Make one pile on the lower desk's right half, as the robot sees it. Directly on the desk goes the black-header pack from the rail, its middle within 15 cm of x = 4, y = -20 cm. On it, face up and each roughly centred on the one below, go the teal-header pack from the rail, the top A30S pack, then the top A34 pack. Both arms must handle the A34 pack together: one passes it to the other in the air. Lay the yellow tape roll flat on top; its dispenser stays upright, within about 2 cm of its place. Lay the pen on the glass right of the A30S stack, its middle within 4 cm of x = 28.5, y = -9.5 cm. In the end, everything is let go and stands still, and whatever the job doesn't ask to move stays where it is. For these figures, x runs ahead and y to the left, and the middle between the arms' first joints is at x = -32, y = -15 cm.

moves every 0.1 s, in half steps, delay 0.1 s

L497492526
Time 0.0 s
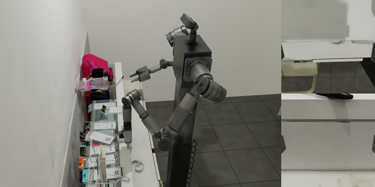C535 R477800744408537489488500599080e625773772 L479785536500600500493500600080e531763516

R504506498 L495484546
R504506498 L489474585500502502500e461478530
R502504498 L484466611500504504500e450468539
L480470616500506504500
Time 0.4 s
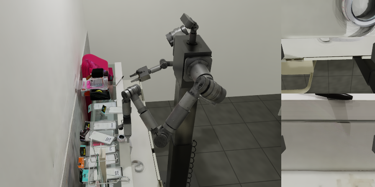C535 R476800744408537489488500599080e625773772 L478782550500600500493500600080e526761522

L475476624
L472486628500504502500e451464561
L470490628500506504500e454458551
L469494617500506504500
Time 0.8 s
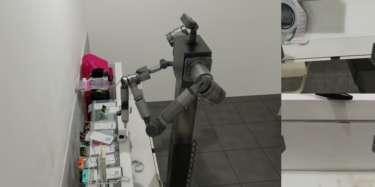C535 R476800744408537489488500599080e625773772 L473778577499600500497500600080e516755536

L469494623
L471494626500504502500
L471494626e464448571
L473496626500504502500e469442569
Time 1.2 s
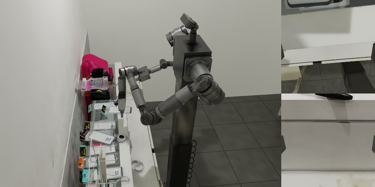C535 R476800744408537489488500599080e625773772 L467778603498600501500499600080e509748552

L469494619500504504500
L477506618
L486516613500502502500
L493528570
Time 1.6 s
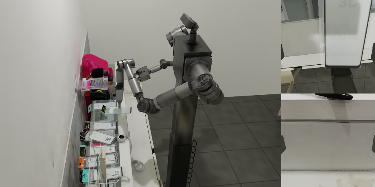C535 R476800744408537489488500599080e625773772 L462779628496600501502499600080e505739568

L497536530
L498534500
L499528488e500510482
L499516490e498504484
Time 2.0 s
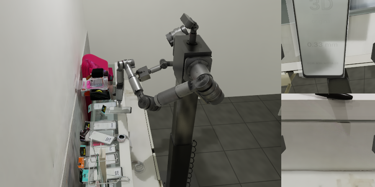C535 R476800744408537489488500599080e625773772 L461785635496600501504500600080e505738574

L497506492
L498500496
hold
L498500496
L498502496
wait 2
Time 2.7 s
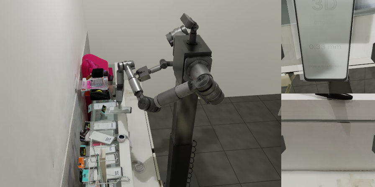C535 R476800744408537489488500599080e625773772 L461786634496600500503500600080e505739572

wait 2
L500520504
L499540506
L502546498
L501546492
L501534490
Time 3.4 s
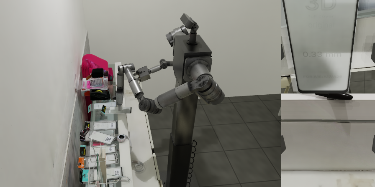C535 R476800744408537489488500599080e625773772 L461793634495600501503499600080e507742571

L501522490
L501510494
L500504498e506510505
Le505508507
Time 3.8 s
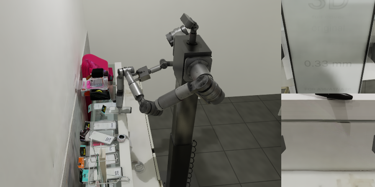C535 R476800744408537489488500599080e625773772 L461797632496600500503500600080e508744570

L504502502
hold
hold
hold
L500500498
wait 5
L498500498
L500502498
hold
hold
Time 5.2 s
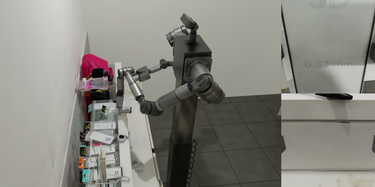C535 R476800744408537489488500599080e625773772 L461798632496600501503500600080e508745570

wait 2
L500500500500500500495
L498500500500500500495
L500500500500500500489
L500500500500500500489
L500500500500500500490
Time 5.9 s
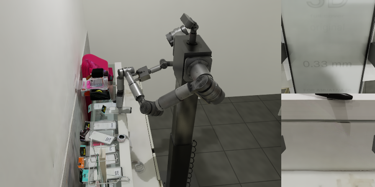C535 R476800744408537489488500599080e625773772 L461798632496600501503500600074e508745570

L500500500500500500495
L500500500500500500495
L500480500500500500495
L500460500500500500505
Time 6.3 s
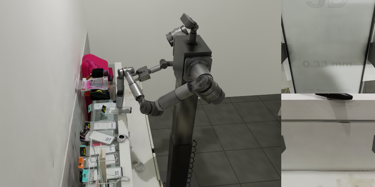C535 R476800744408537489488500599080e625773772 L461797632496600500503500600074e508745570

L498450502
L498450502
L498470502
L498490502
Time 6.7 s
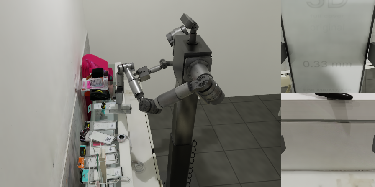C535 R476800744408537489488500599080e625773772 L461789632496600500503500600074e506742571

hold
hold
L526496503500508500500
L550492505500518500500
L583494515500542500500
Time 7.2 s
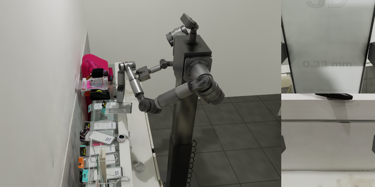C535 R476800744408537489488500599080e625773772 L464787632495600501507500600074e507742571

L606494521500562500500
L600498525500572500500
L586500525500578500500
L578500524500578500500e515522512
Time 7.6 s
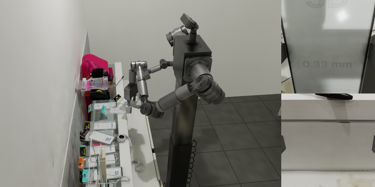C535 R476800744408537489488500599080e625773772 L484785637496600503552500585074e509747570

L574502526500576500500e518524520
L573524532502576498500
L565542527500576500500
L546580521500560498500
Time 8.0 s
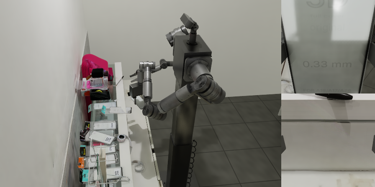C535 R476800744408537489488500599080e625773772 L498788642498600504591501542074e514753572

L532610523502544496500
L519628510500528496500
L513630505498518496500
L510632499498510498500
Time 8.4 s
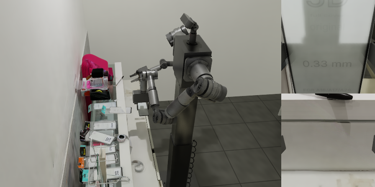C535 R476800744408537489488500599080e625773772 L502810646499600505599501512074e529770576

L508632497e565550493
L511628495
L510622497
L491590493e535520510
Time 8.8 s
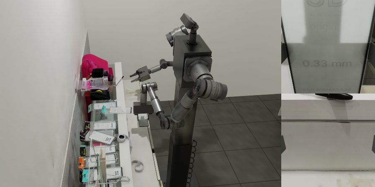C535 R476800744408537489488500599080e625773772 L502836647499600506600500509074e540779574

L473562489e526510521
L482538500
L490524499
L496510500500500500514
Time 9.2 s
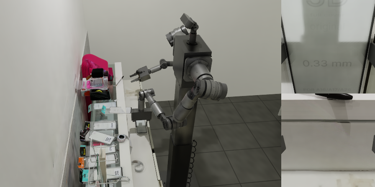C535 R476800744408537489488500599080e625773772 L499848645500600505600500509074e544781576

L498502500500500500507e511502511
Le511502511
L504502502
hold
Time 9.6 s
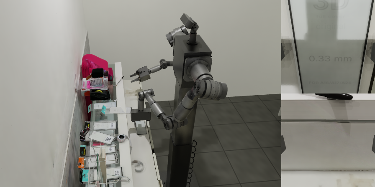C535 R476800744408537489488500599080e625773772 L498849645499600505600500509080e545781577

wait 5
L520484502
L540466504
L532434505500496500500
L516408504500494500500e507496529
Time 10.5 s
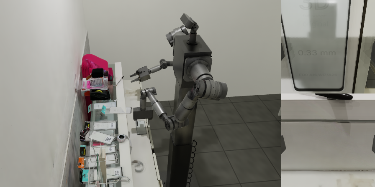C535 R476800744408537489488500599080e625773772 L503844645500600504600500510080e547782578

L501382508502490500500e496486540
L497368508502484500500
L487364505502474502500
L484364500504466502500
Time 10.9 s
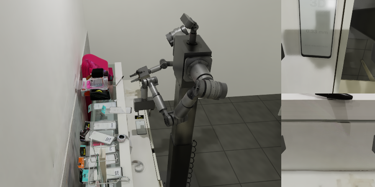C535 R476800744408537489488500599080e625773772 L504820645500600503598499521080e544778583

L473364493502460502500
L465364490500454504500
L432386481499438506500
L406410474500426504500
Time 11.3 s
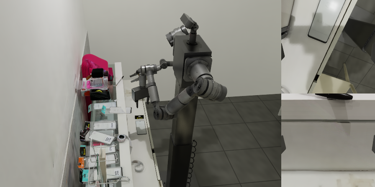C535 R476800744408537489488500599080e625773772 L499793643499600504584499554080e527765583

L391448468500420502500e434430477
L379474467500420504500e448440478
L377488465498420502500
L379492465500420500500
